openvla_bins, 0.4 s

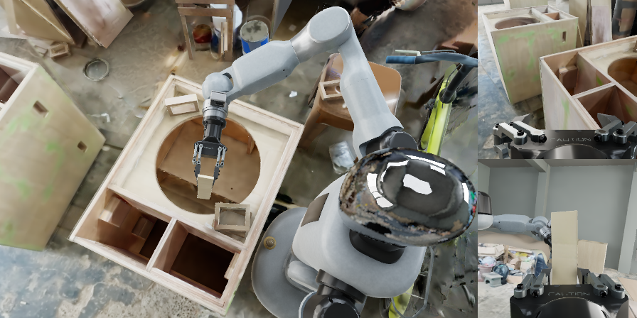R -90 67 855, -11 93 -34, -99 -14 -7, 39. L -188 485 812, -54 -37 75, 75 -62 24, 101. Camera 1875, 0 -36 -93

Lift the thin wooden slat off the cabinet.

127 128 127 128 128 127 0 128 128 128 128 128 128 255
